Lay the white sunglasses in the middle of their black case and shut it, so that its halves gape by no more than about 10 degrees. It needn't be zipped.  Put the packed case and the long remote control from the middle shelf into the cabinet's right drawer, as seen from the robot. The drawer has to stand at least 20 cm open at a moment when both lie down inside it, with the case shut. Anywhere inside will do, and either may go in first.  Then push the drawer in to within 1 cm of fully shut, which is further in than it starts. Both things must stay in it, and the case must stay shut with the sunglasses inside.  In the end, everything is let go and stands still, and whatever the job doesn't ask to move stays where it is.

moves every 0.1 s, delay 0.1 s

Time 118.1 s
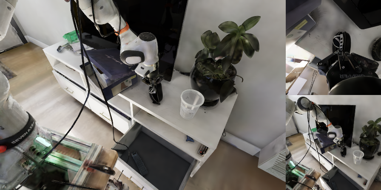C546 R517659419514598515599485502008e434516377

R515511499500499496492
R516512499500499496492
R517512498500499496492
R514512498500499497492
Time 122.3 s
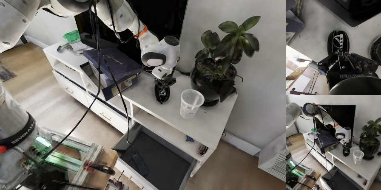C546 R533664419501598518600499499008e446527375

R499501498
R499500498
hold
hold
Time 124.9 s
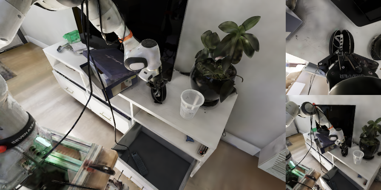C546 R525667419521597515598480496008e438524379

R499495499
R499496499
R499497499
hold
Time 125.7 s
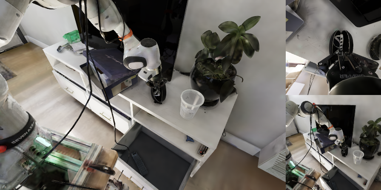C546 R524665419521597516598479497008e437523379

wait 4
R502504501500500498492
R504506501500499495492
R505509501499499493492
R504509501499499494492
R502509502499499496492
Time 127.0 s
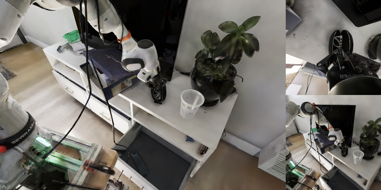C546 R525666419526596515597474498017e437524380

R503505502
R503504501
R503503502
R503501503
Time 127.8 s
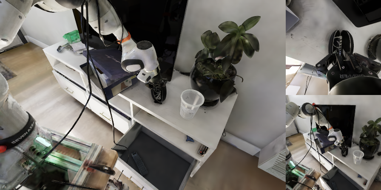C546 R526667419528595515596472498024e437526380

hold
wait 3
R496486498501500505500
R493472496502500509500
R490461493504499513500
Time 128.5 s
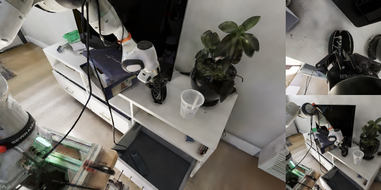C546 R526667419527595515596473498024e437525380

R488451491505499515500
R486457484511498514500
R484468479517497512500
R482479476522496511500
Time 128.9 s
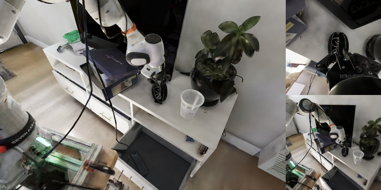C546 R527658419517596522599483496024e440518374

R482486476524496510500
R484487478525495506500
R485488481525495503500
R485490484522494497540
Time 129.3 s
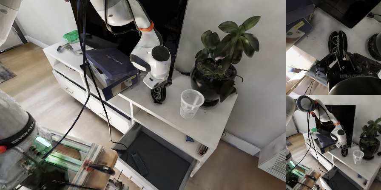C546 R525656412509589544600492495024e451512359

R485492486520494492540
R485495488517494488540
R485496490514495487540
R486497491511496487540
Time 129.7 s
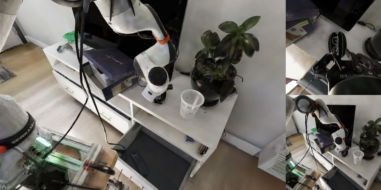C546 R525656408513578561599486497043e457510349

R488497492509496488536
R488498492508496488527
R489499491509496488519
R490500491507497490511
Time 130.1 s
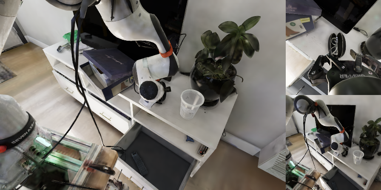C546 R524656406521569569596473498077e459510345

R491500491504498494500
R492501493502499497500
R492500497
R491500498
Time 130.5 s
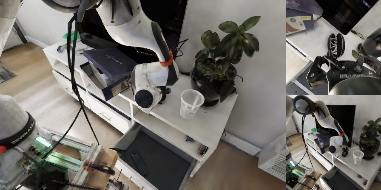C546 R524656404526563574593464498087e461511343

R491500498
R492500497
R494499498
R496498499
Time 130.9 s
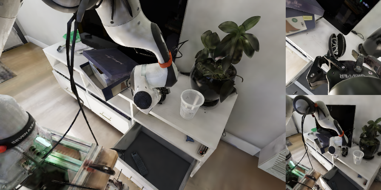C546 R522656404525562574593465498087e461511343

R498497500
R499496501
R500496500
R500497500
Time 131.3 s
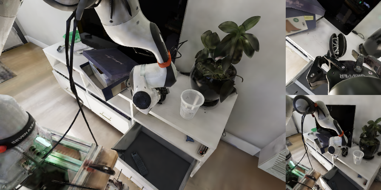C546 R522657404525562574593465498087e460510343

hold
hold
hold
hold
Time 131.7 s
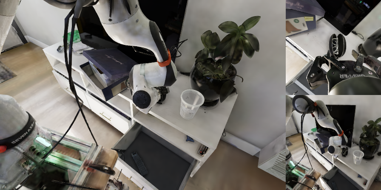C546 R522655404525562574593464498087e460510344

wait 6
R503510508
R504518517
R506524523
R508528526
R509529525
R511527521
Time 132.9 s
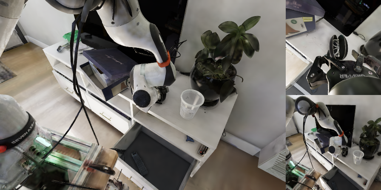C546 R522658408525562575594465498087e460512346

R510522514
R509517508
R507512504
R504508503498502499460
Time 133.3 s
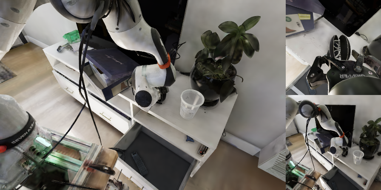C546 R523662413525561575594465498087e462517348

R501505502498502498460
R497502503498501496460
R494500503498499495460
R491500501498499495460
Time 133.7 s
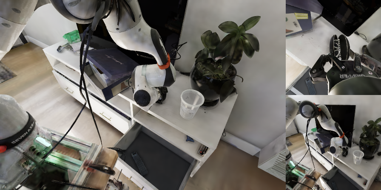C546 R524662413528561574593463496062e462518349

R488502500498498495462
R485503500498498495471
R483504500498498495480
R484504499499498497485
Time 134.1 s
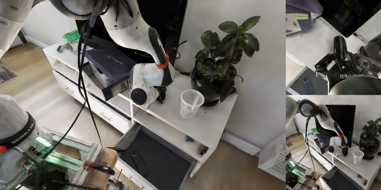C546 R523661414531560574591459495031e461516349

R485505499499497498494
R488505499
R491505500
R493504500
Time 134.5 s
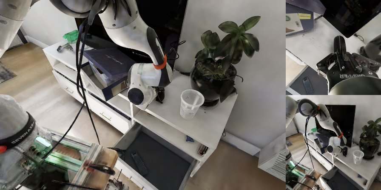C546 R521661414532560573590457496016e460515350

R493504500
R494504500
R496503500
R498503500
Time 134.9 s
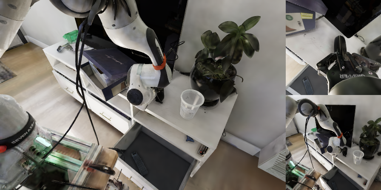C546 R520661413531560574590457497016e460515350

R499502500
R499502500500500500540
R499502500500500500540
R500502500500500500540
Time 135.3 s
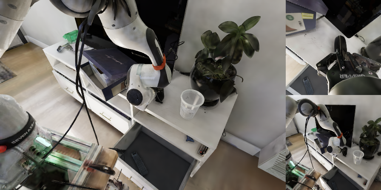C546 R519662413531560574590457498018e460515350

R501501500500500499540
R502500500500500499540
R503499500500500499540
R503499500500500499535
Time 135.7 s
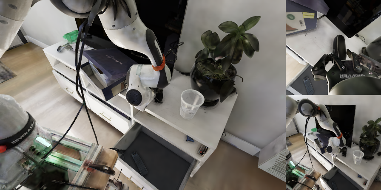C546 R519662413531561573590457498056e460516350

R502499501500500500527
R502499501500500500518
R502499502501500500510
R501499501
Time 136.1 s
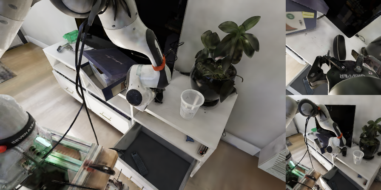C546 R519662413531561573590457498086e460516350

hold
hold
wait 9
R505506494505500501500
R509511490509499502500
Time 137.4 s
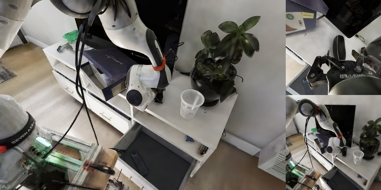C546 R519662414531560574590456497087e461516350

R510514487510499502500
R510517489509499502500
R509517495507499501500
R507515502506499501500
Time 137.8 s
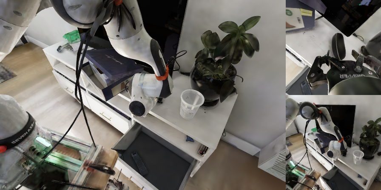C546 R522665410530553579591458494087e464520347

R505510505504499501500
R504508507503499501500
R504507507
R504507507
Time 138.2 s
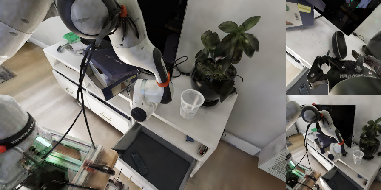C546 R523669410530550581591459492087e466525346

R503508507
R502507507
R501505507
R500503506
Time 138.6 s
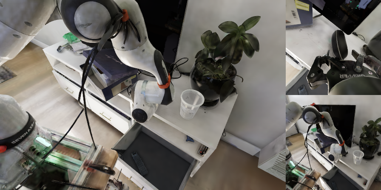C546 R524671411530550581591459492087e467527347

R500502505501498501460
R500501505501498501460
R499500504501498501460
R500500503501499500460
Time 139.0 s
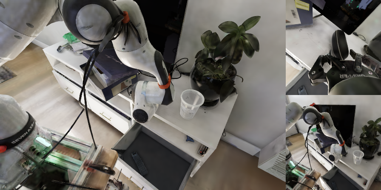C546 R524671412529550582591459492071e467528347

R500500502500500500460
R499500501500500500460
R499500501500500500460
R500500500500500500460
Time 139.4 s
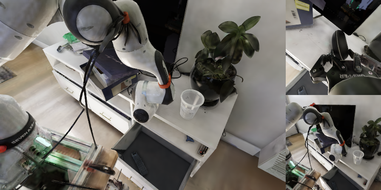C546 R524671413529549582591459493065e467528347

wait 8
R497488495499500501490
R493476491498499502490
R483474481495497506490
R472472471492495511490
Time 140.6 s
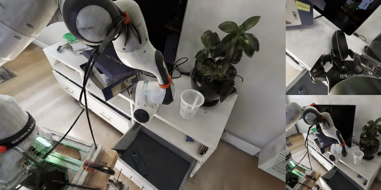C546 R523671412528549582591460493065e467528346

R470474470491495511490
R466476466490494513490
R463478463489494514490
R463480465490494513490
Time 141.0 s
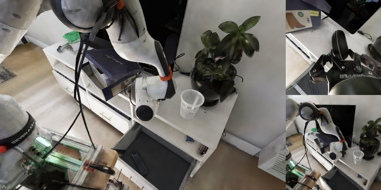C546 R516667404516559579595470503065e465519344

R462480464489495514490
R460480463489494514490
R462481466489495513490
R461481465489494514490
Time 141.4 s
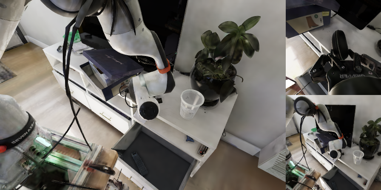C546 R507665394501568573598484513065e462512342

R460481464488494514490
R462481467489494513490
R462486466488493513490
R462492465486492514490
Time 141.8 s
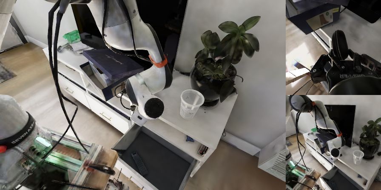C546 R499663384487575565598499521065e459507341

R468494473489494511490
R474505476488494509490
R478515477488492508490
R482519478488492507490
